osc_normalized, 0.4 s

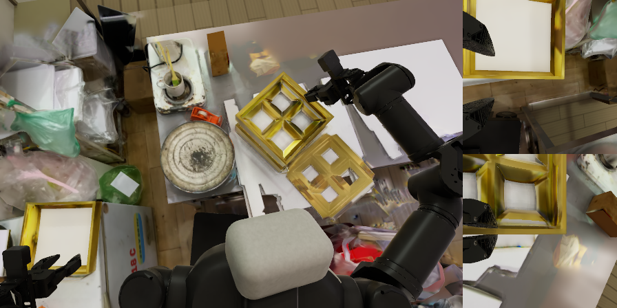R 619 -193 188, 32 35 -88, 73 -68 0, 8. L 4 584 205, 37 2 -93, 8 -100 1, 61. Camera 155 69 1102, 23 1 -97, 5 -100 0

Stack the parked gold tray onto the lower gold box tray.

[0.003, -0.008, -0.107, 0.000, 0.000, 0.000, 1.00, 0.000, 0.000, 0.000, 0.000, 0.000, 0.000, -0.31]
